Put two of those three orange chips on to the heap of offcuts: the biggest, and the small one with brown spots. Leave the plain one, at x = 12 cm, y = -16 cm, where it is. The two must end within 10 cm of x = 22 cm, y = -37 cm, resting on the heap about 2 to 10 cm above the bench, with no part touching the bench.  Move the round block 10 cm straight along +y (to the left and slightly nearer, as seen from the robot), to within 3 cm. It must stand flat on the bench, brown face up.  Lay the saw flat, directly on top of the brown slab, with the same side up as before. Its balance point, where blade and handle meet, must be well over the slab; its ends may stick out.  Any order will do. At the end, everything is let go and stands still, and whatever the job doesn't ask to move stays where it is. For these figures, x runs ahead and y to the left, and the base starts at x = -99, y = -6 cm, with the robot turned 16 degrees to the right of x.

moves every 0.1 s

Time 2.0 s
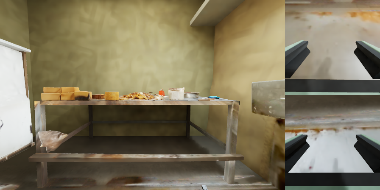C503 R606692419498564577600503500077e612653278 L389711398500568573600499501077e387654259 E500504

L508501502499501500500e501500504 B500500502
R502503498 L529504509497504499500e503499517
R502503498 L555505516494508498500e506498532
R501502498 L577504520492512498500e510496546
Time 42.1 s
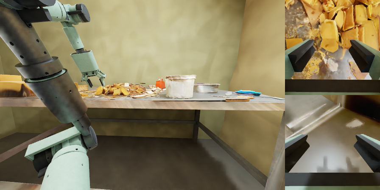C509 R700692289554564555569503428077e602653186 L431514401511584553599485503063e437470286 E546510

L499502502502500499500
L499502502
L499502501501500499500e491502496
L499502502502500498500e490503495
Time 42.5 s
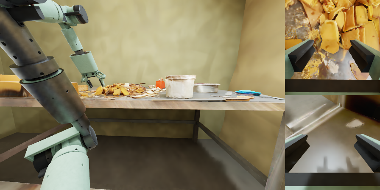C509 R700692289554564555569503428077e602653186 L431514401512583554599484503063e436471285 E546510

L499502502
L499503502502500499500
L499503502
L499502502502500499500
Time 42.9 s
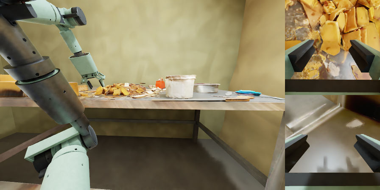C509 R700692289554564555569503428077e602653186 L430516402513581557598482502063e434472283 E546510

L499502502502500498500e491503495
L499501501e490503496
hold
hold
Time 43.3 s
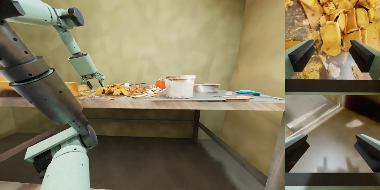C509 R700692289554564555569503428077e602653186 L430516403515580558598481502063e432473282 E546510

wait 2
L499504502
L498507504500499501500
L498508505
L498508505
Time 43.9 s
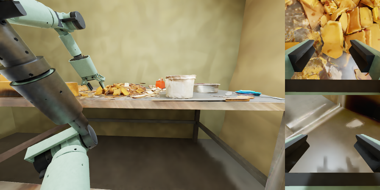C509 R700692289554564555569503428077e602653186 L429518404514580558598481502063e432472282 E546510

L500508505500499501500
L501508506
L501507505e494500502
L501505504e491500501
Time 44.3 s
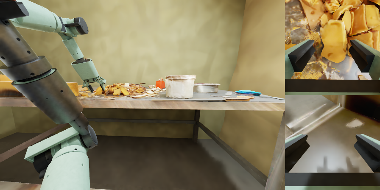C509 R700692289554564555569503428077e602653186 L429521406512580558598482504063e432472283 E546510

L500503502
L500502501
L500502501500500500495
L500501501500500500495
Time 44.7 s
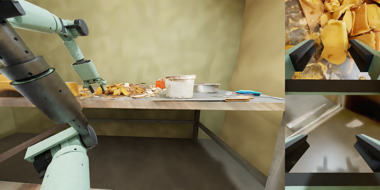C509 R700692289554564555569503428077e602653186 L429522407513580558598482503060e431472283 E546510

L500500500500500500494
L500500500500500500494
L500500500500500500495
L500500500500500500494
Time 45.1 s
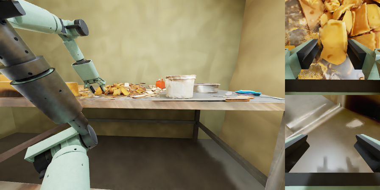C509 R700692289554564555569503428077e602653186 L429523407513580558598482503052e431472283 E546510

L500500500500500500494
L500500500500500500495
L500500500500500500494
L500500500500500500495
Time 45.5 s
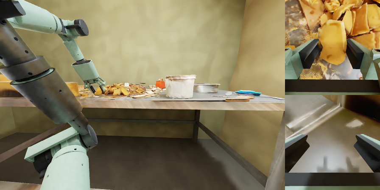C509 R700692289554564555569503428077e602653186 L429523407513580558598482503049e431472283 E546510

L500500500500500500495
L500498499500500500507
L500496497
L500494496
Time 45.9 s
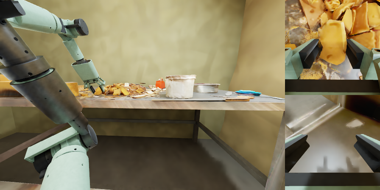C509 R700692289554564555569503428077e602653186 L429522406513581558598482504049e431472283 E546510

L499491496
L500490498498498499500
L501490500496497499500e497496510
L502490500496497499500e497495511
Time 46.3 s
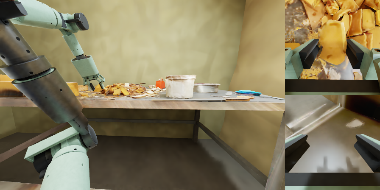C509 R700692289554564555569503428077e602653186 L430518405512582556598481507049e430471285 E546510

L502490500497498499500
L502491500497498499500
L502491500497497499500
L501494500
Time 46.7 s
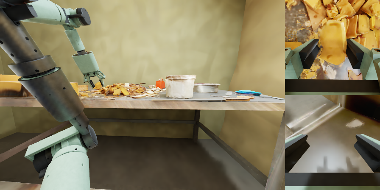C509 R700692289554564555569503428077e602653186 L430514405511584553597480512049e431469289 E546510

hold
hold
hold
L501498503e501498505
L505493509498500501500e503494514
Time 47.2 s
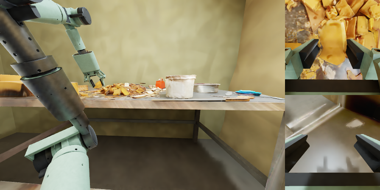C509 R700692289554564555569503428077e602653186 L431512406511585552597480512049e432468291 E546510

L511487517497499502500e505490526
L516483525496498503500e508488537
L520481532496498503500e510487547
L525482537495497502500e513488555
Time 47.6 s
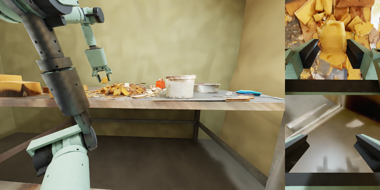C509 R700692289554564555569503428077e602653186 L437506416507587549597483515049e434464304 E546510

L527485540494496501500e514491561
L527489540494495500500e514495563
L526495541494494499500e514500564
L522499539494494498500e513505563
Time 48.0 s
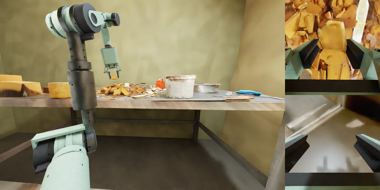C509 R700692289554564555569503428077e602653186 L449500435504591541595484526049e440462334 E546510

L518504536494494498500e512508559
L513507531495493497500e509511552
L509508525495494497500e507511542
L506507518496496498500e505510532
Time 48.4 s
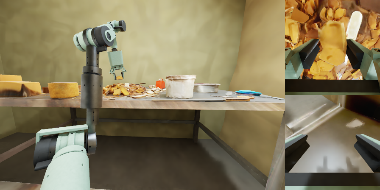C509 R700692289554564555569503428077e602653186 L454501446505593535592482535049e444466353 E546510

L503506511498497499500e503506518
L500502504e501502506
L500500501
hold
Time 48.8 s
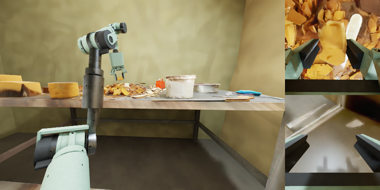C509 R700692289554564555569503428077e602653186 L455503449505594534591482538049e444467357 E546510

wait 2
L500505500
L500509500
L500510500
L501510500
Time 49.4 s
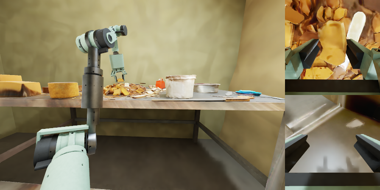C509 R700692289554564555569503428077e602653186 L455507449504594534591482538049e444467355 E546510

L501510500
L501509500
L501507500
L500505500
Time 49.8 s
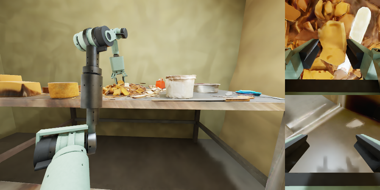C509 R700692289554564555569503428077e602653186 L455510449504594534591482538049e444466352 E546510

L500502500500500500515
L500500500500500500515
L500500500500500500512
hold
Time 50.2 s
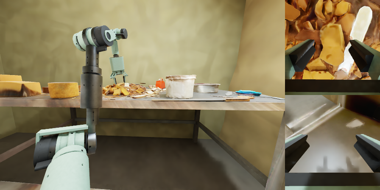C509 R700692289554564555569503428077e602653186 L455511449504594534591482538062e443466352 E546510

hold
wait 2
L500495500
L500491500501500500500
L500489500502500500500
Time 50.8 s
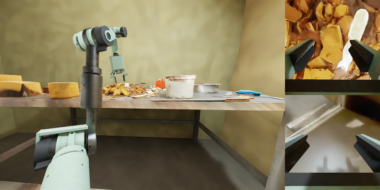C509 R700692289554564555569503428077e602653186 L455508449505594535591482538062e443466352 E546510

L500489500
L500489500502500500505
L500489500502500500505
L500490500501500499507
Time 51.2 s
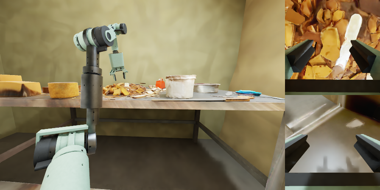C509 R700692289554564555569503428077e602653186 L455503449505593537591480537065e444466353 E546510

L500490499501500500505
L499490499502500500506
L500489500502500500505
L500489500501500500507
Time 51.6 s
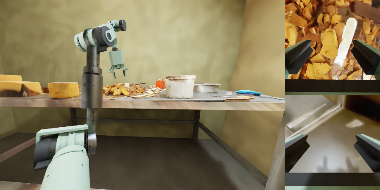C509 R700692289554564555569503428077e602653186 L455499448505592539591479537070e444466353 E546510

L500490500501500500505
L500495500
hold
hold
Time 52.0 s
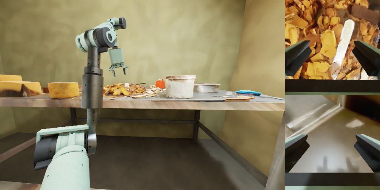C509 R700692289554564555569503428077e602653186 L455497448505592540591479537073e444466354 E546510

hold
L495503498499498501500e501499497
L484511491497489503500e507499493
L469520481494478505500e517498488
L457524470491469508500e525499487
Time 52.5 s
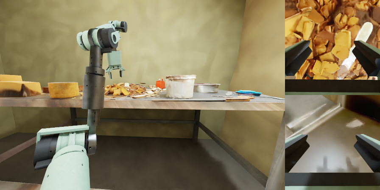C509 R700692289554564555569503428077e602653186 L446503443492594533580486558073e450466350 E546510

L449524458491462509500e531501485
L447521447493458509500e535502481
L448516435495455510500e538504479
L455511430497455509500e539506480
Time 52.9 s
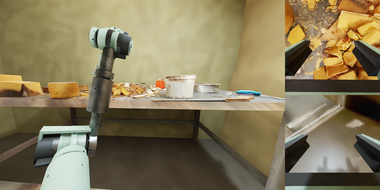C509 R700692288554564555569503428077e602653186 L423511418465593509529501596073e464467343 E546510

L465507431500459508500e535508482
L476504438501464507500e531508484
L486503451502473505500e524507489
L493502471501485502500e514505493
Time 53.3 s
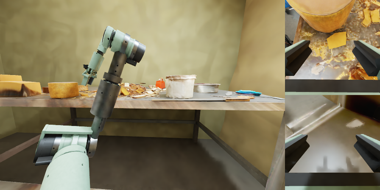C509 R700692288554564555569503428077e602653186 L414513395457590492482500598073e475470337 E546510

L498500489500495501500e505502498
hold
hold
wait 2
L497503499
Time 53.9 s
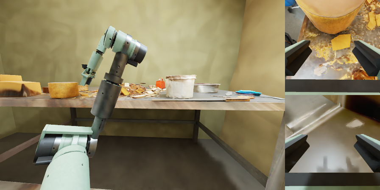C509 R700692288554564555569503428077e602653186 L414513393457590491479500598073e477470336 E546510

L493506498
L492507498
L493507498501499500500
L492507497
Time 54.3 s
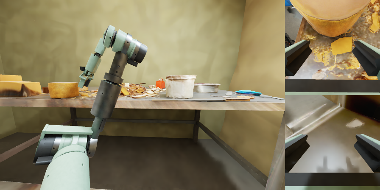C509 R700692288554564555569503428077e602653186 L411516392456590491478499598073e477470335 E546510

L492506497
L492506497
L492507497
L491506497
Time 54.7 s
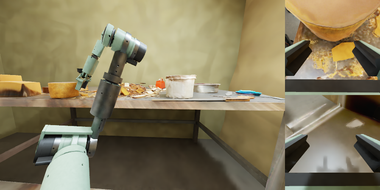C509 R700692288554564555569503428077e602653186 L408519391456590491478499598073e476470334 E546510

L491505497
L491504498
L490504498
L489502498
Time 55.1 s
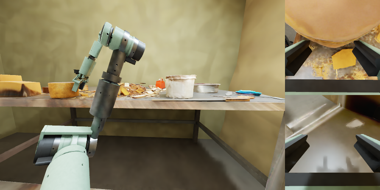C509 R700692288554564555569503428077e602653186 L404520390456590491478499598073e475469333 E546510

L489501498
L489500497
L488500497
L489500498
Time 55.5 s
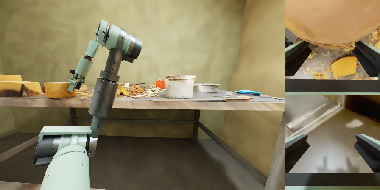C509 R700692288554564555569503428077e602653186 L399520389456590491478499598074e472468333 E546510

L489500498
L488500497
L488500497
L489500498
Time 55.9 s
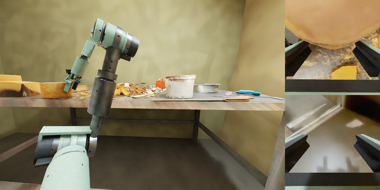C509 R700692288554564555569503428077e602653186 L395520388456590491478499598074e470467332 E546510

L489500498
L489500498
L488500497
L488500497
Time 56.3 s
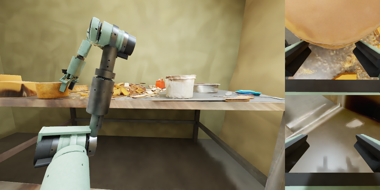C509 R700692288554564555569503428077e602653186 L390520387456590491478499598074e467466332 E546510

L489500498
L489500498
L489500498
L488500498
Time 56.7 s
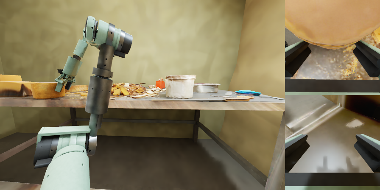C509 R700692288554564555569503428077e602653186 L385520386456590491478499598075e464465332 E546510

L488500497
L489500497
L489500498
L491500498
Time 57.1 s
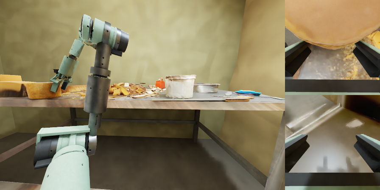C509 R700692288554564555569503428077e602653186 L381520385456590491478499598075e461465332 E546510

L493500499
L501498500
L507496501
L506497501
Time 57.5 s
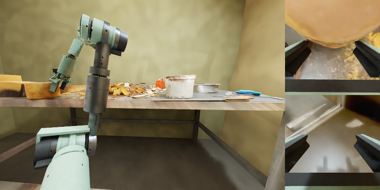C509 R700692288554564555569503428077e602653186 L380520384457590491478499597075e460465332 E546510

L505496502
L507494501
L506492501
L504490501
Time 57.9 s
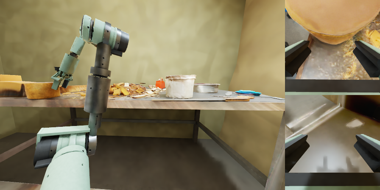C509 R700692288554564555569503428077e602653186 L383517385457590491478499598075e461465332 E546510

L504490501
L503490501
L503489501
L503490500
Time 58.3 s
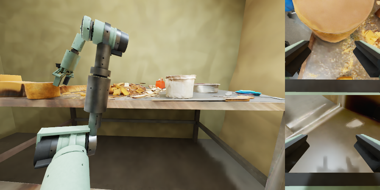C509 R700692288554564555569503428077e602653186 L385512385457590491478499597075e461465333 E546510

L501495500
hold
hold
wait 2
L502498506501503500500e499500500
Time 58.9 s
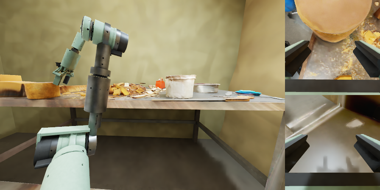C509 R700692288554564555569503428077e602653186 L385511386457590491478499598075e460465333 E546510

L508493523503509501500e499500499
L516485546506518502500e499500499
L529476567509527503500e500500499
L546467582512534505500e500500497
